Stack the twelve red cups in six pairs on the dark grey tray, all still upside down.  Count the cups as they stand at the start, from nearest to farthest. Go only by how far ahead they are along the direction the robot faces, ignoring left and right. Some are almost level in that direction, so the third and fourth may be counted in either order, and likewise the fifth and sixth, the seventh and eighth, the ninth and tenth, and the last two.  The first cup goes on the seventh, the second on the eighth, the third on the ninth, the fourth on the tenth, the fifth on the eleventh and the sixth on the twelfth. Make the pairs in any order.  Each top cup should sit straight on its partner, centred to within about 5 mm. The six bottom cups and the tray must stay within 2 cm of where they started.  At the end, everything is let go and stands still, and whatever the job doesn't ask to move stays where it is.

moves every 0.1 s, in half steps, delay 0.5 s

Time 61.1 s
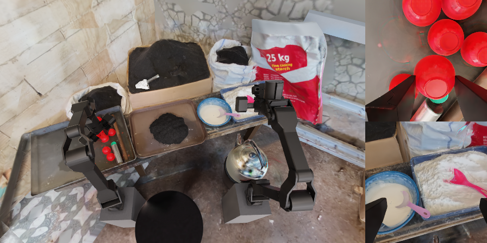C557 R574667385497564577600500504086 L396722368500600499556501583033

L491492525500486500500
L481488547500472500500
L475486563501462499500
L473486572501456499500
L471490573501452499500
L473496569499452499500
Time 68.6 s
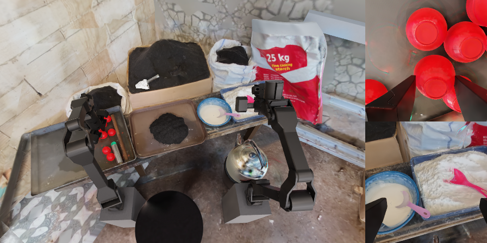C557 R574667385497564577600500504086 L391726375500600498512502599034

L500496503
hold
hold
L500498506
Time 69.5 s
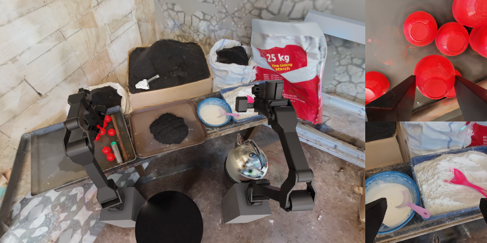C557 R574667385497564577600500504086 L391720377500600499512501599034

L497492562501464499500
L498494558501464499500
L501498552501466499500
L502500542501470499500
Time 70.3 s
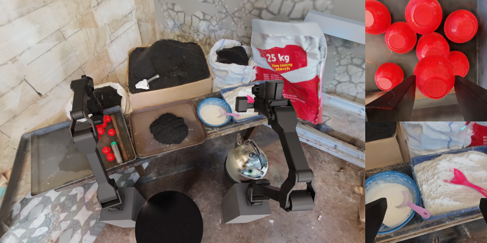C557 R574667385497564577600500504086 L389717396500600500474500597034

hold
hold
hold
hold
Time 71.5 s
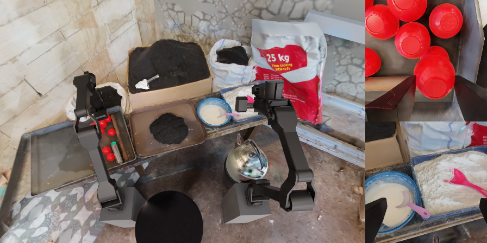C557 R574667385497564577600500504086 L390718403499600501461499592034

L500516500496500499500
L501514499
L501512499
L500508500
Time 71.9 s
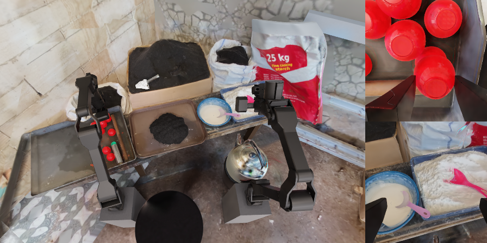C557 R574667385497564577600500504086 L390722404499600501461499592034

L500506500
L500504500
L500502500500500500513
L500502500500500500513
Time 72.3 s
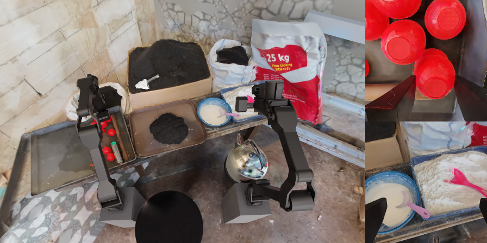C557 R574667385497564577600500504086 L390725404500600499461501592034

L501500499500500500507
L501496499
L501484499
L500476500
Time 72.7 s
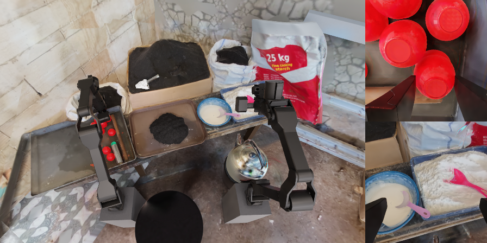C557 R574667385497564577600500504086 L390726404500600499461501592036

L500476492
L503480486
L501490490
L500496497
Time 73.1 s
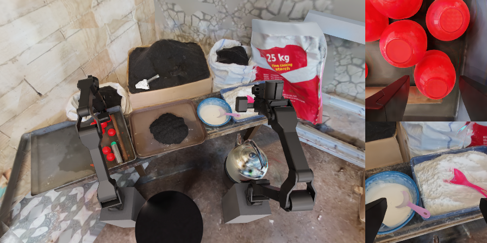C557 R574667385497564577600500504086 L390726404500600499461501592045

hold
hold
hold
hold
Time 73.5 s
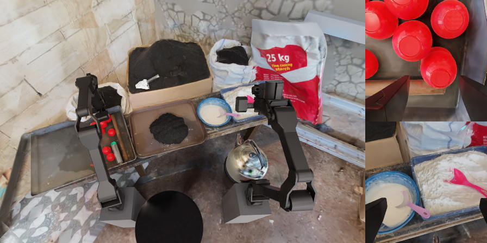C557 R574667385497564577600500504086 L390722402500600499461501592045

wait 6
L501500499
L500496492500504500500
L500494480500508500500
L502492470500512500500
L503492460501514501500
L505494451499518501500
L506496443499520501500
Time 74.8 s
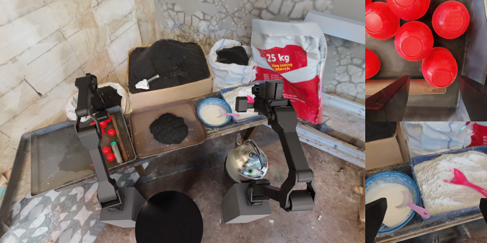C557 R574667385497564577600500504086 L390721402500600499461501592045

L509498435500520500500
L511502428500522500500
L512506424500524500500
L515510421500522500500
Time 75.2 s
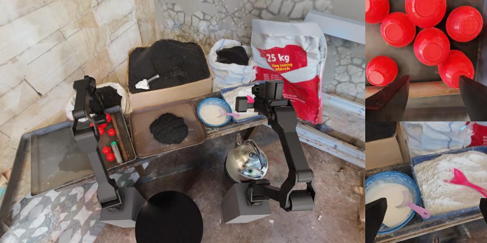C557 R574667385497564577600500504086 L391719395500600499469501595045

L516514422500522500500
L516518425500520500500
L516518431501518501500
L515520435500516500500
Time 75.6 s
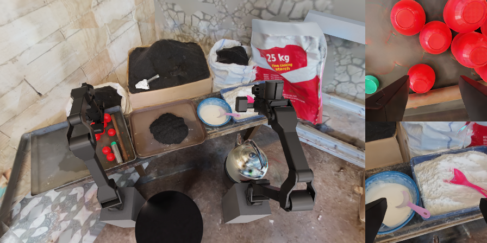C557 R574667385497564577600500504086 L392719382500600499483501599045

L512518446499514501500
L512514461500510500500
L507510476500506500500
L501504490
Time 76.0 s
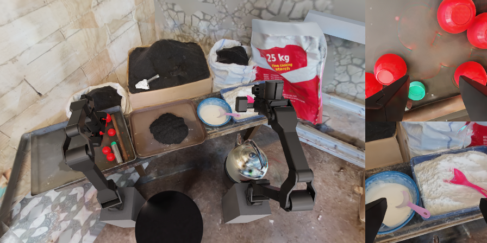C557 R574667385497564577600500504086 L395721367500600499498501600045

hold
hold
hold
hold
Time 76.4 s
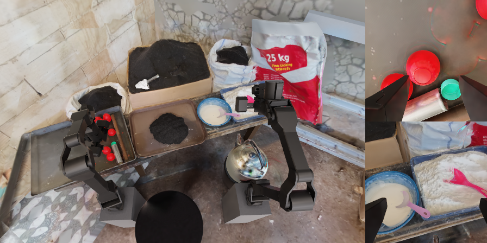C557 R574667385497564577600500504086 L398724357500600499506501600045

L503508494
L503514489
L501520490
L501522496
L501522499
L500518500
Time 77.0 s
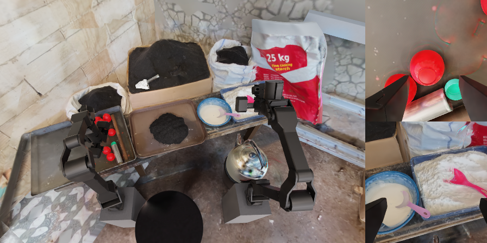C557 R574667385497564577600500504086 L398725357500600499507501600045

L499514499
L500510500
L500504500500500500486
L500502500500500500486
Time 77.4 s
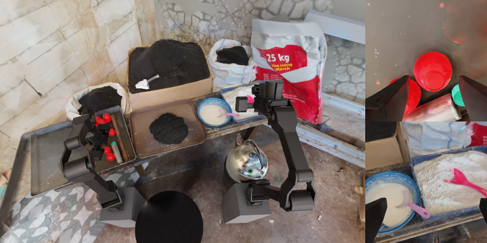C557 R574667385497564577600500504086 L398728355500600499507501600045

L500502500500500500495
hold
L501494499
L501486499
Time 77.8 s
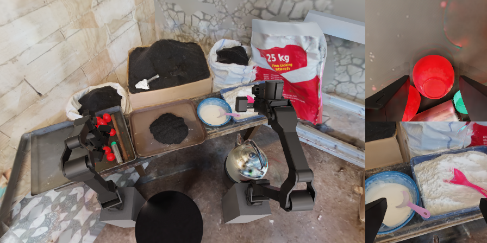C557 R574667385497564577600500504086 L398730355500600499507501600041

L500480500
L499478501
L499476504
L497476506
L496476507
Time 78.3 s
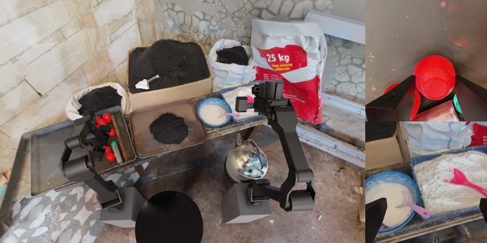C557 R574667385497564577600500504086 L398730355500600500507500600034

L496478510
L497488506
L500496503
hold
